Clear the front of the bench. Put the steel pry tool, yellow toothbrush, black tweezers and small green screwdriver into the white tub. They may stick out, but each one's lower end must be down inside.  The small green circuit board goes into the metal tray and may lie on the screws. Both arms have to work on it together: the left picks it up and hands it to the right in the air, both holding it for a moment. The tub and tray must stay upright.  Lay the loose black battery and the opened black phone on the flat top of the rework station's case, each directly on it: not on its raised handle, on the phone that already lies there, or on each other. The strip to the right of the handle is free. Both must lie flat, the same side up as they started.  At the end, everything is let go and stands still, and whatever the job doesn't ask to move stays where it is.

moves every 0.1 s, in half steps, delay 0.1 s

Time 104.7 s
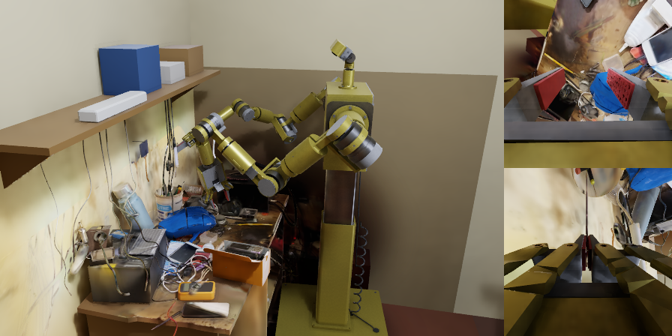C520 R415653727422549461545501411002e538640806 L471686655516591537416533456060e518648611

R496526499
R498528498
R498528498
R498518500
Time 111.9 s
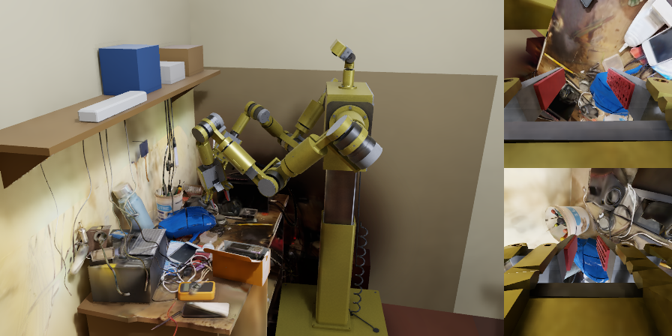C520 R452681722446582480583556505030e545656779 L471686655516591537416533456060e518648611

R546552469519472493500e514516484
R558564466523464493500e517518477
R569570460525458492500e523522475
R585578456527452490500e526522470
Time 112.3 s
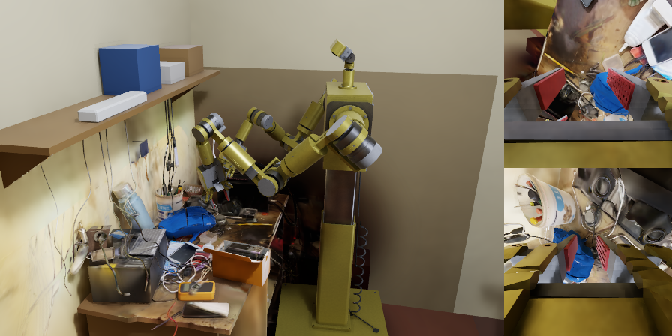C520 R463692716454587482580550533030e548659775 L471686655516591537416533456060e518648611

R591576455529448490500e528522468
R595572456529444490500e527520466
R597568456527442488500e529520466
R597562458523444489500e532518467
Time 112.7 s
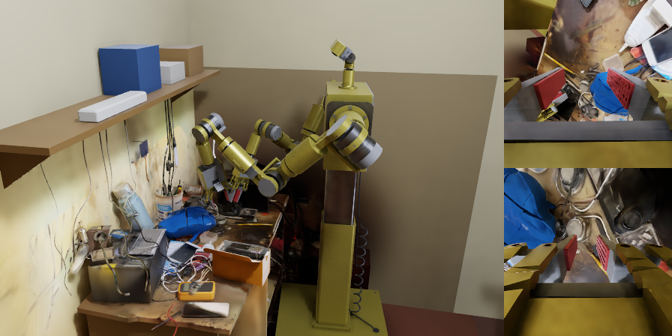C520 R483709707468594486561532573030e554664769 L471686655516591537416533456060e518648611

R595554460521444491500e532518469
R588546465519446491500e530516469
R583538470515452492500e528512472
R573530473513458492500e525510476
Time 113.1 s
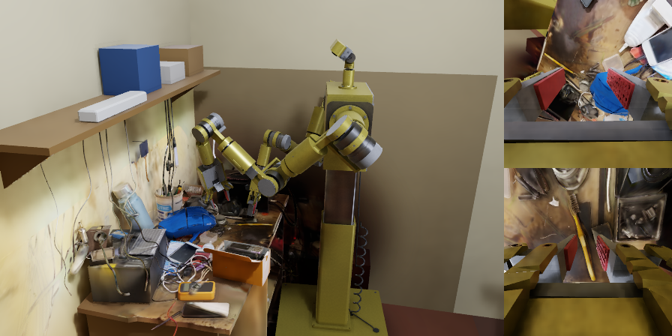C520 R500719700478597490530517594030e560667762 L471686655516591537416533456060e518648611

R558522480511466494500e519506479
R540514486508474497500e514506486
R525508490504486497500e509504493
R510504497e504502497
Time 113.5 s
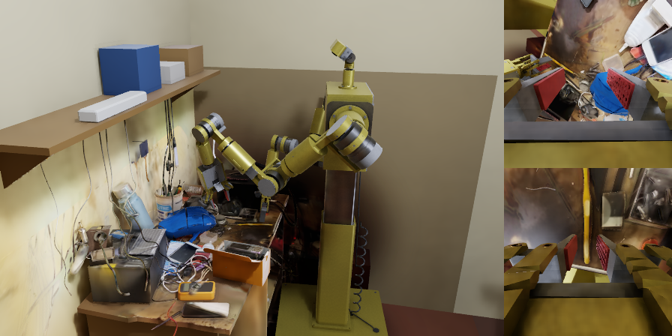C520 R513724695485599493505508600030e564669758 L471686655516591537416533456060e518648611

hold
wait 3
R500504500
R500508500
R500508500
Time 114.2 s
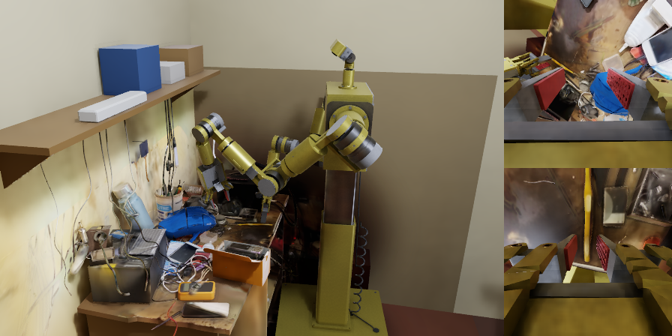C520 R514725695485599494503507600030e565669758 L471686655516591537416533456060e518648611

R500508500
R500508500
R500506500
R500506500
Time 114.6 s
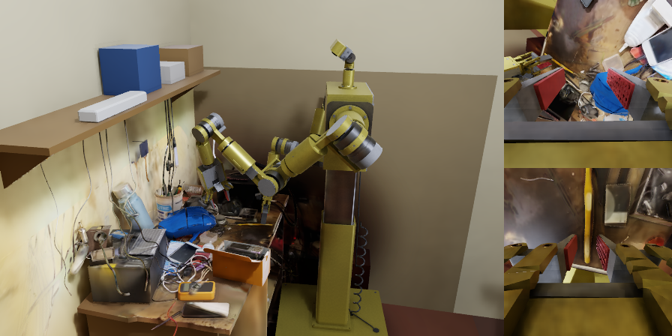C520 R514727695485599494503507600030e565670758 L471686655516591537416533456060e518648611

R502506500
R502504500
R500504502
Re511504494
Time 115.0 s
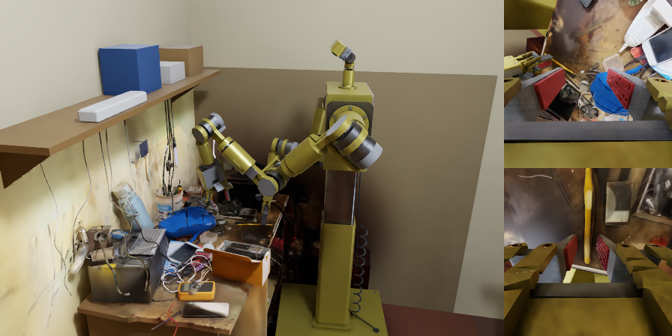C520 R514728695485599494503507600030e566670758 L471686655516591537416533456060e518648611

R500504500e511504492
R502506498
R500504500
R500504500
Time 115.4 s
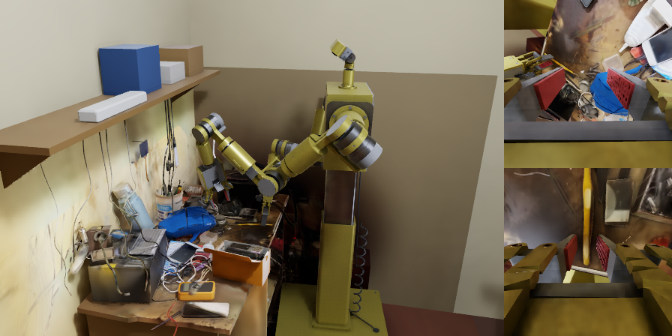C520 R514729695485599494503507600030e567670758 L471686655516591537416533456060e518648611

R500506500
R500506500
hold
R500502500
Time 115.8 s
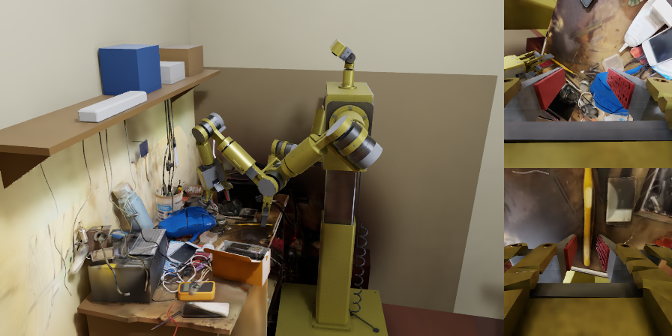C520 R514729695485599494503507600030e567671758 L471686655516591537416533456060e518648611

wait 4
R500504500
R502506500
R502504500
R500502500
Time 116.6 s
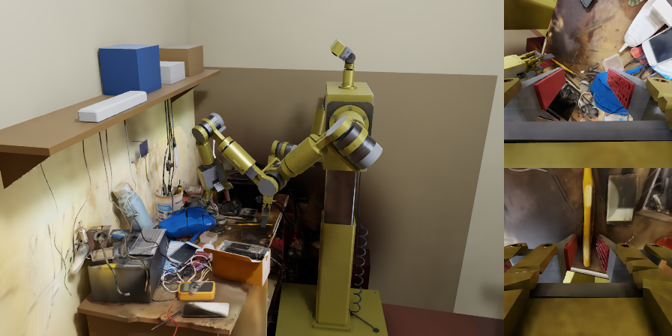C520 R515730695485599494503507600030e568671758 L471686655516591537416533456060e518648611

R500502500500500500495
R500502500500500500495
R500502500500500500495
R504504499500500498492
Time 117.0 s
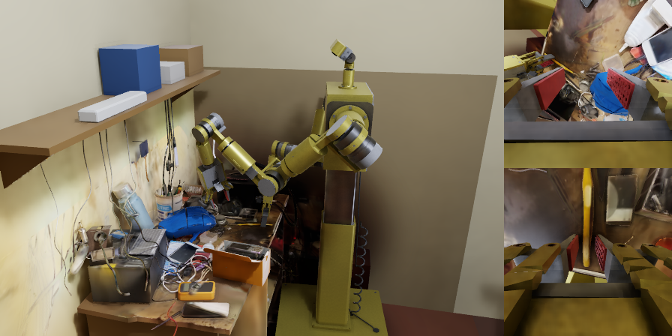C520 R514730695485599494503507600025e568671758 L471686655516591537416533456060e518648611

R502500502500500500492
R504502499500500500492e508504497
R502500500500500500493
R502498500500500500494
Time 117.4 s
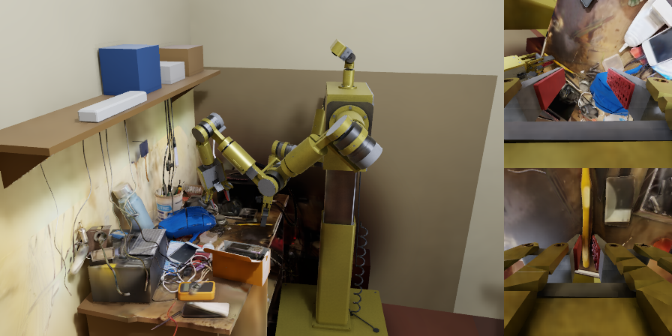C520 R514730695485599494503506600016e568671758 L471686655516591537416533456060e518648611

R500500500500500500495
R500500500500500498495
R500500500500500498495
R500500500500500500506
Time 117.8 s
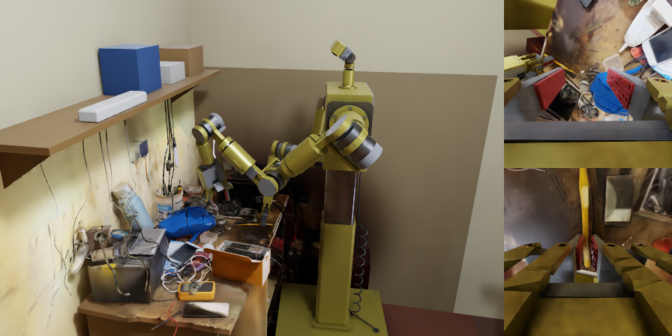C520 R514730695485599494503506600012e568671758 L471686655516591537416533456060e518648611

R500494500
R500488500
R500480498
R500474498
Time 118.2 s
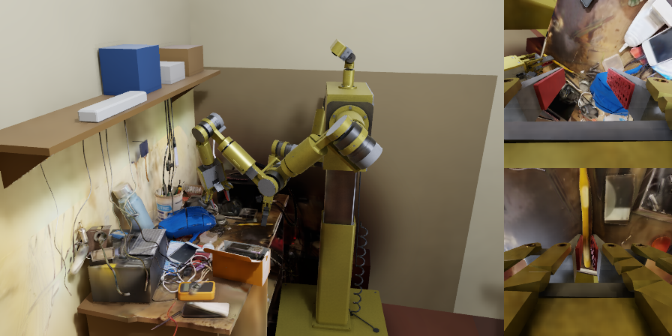C520 R515729695486599494503506600012e568671757 L471686655516591537416533456060e518648611

R500476500
R498488500
hold
hold
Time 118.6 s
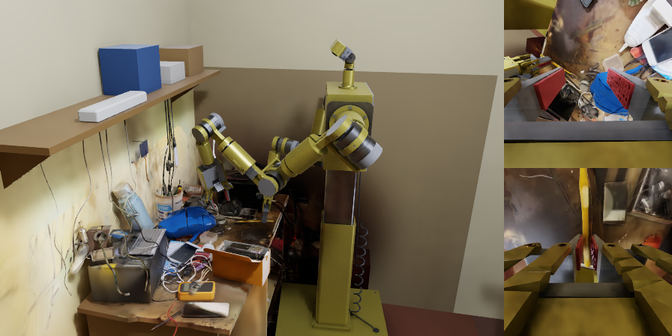C520 R515726695486599494503506600012e567670756 L471686655516591537416533456060e518648611

hold
R498496500498502500500e500500502
R490488501498508502500e496498503
R476478503497514507500e492496501
R467468507495522509500e488494504
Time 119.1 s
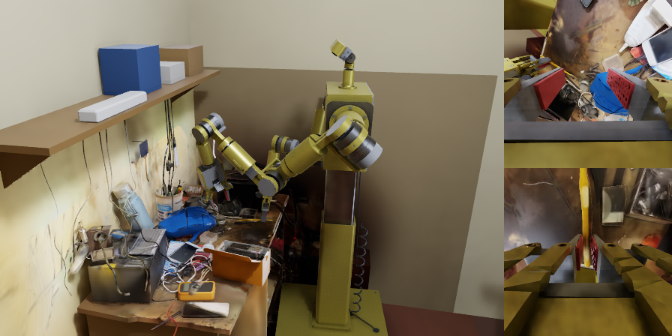C520 R514725695485599494506507600012e567670756 L471686655516591537416533456060e518648611

R461458510493528511500e484492504
R453448511492534513500e482490505
R447440514488538514500e478488505
R443430514486542516500e477486507
